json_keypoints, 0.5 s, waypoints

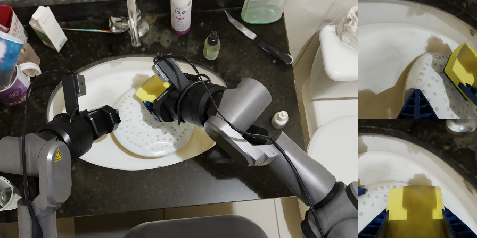R 469 -4 -9, 45 52 -73, 66 -74 -11, 67. L 432 98 -18, 50 -42 -76, 3 -87 50, 0. Camera 122 -19 990, 27 -3 -96, -9 -100 0
{"right": {"points": [414.0, -66.0, 78.2, 439.7, 28.3, -4.0, 497.3, -36.3, -13.9]}, "left": {"points": [371.7, 147.4, 73.0, 432.5, 88.9, -12.9, 431.9, 106.2, -22.9]}}

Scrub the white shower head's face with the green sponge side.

{"right": {"points": [326.6, -57.0, 104.0, 361.2, 23.5, 18.8, 392.0, -10.6, 11.8]}, "left": {"points": [369.0, 148.4, 70.1, 428.7, 90.4, -16.9, 427.9, 107.8, -26.7]}}
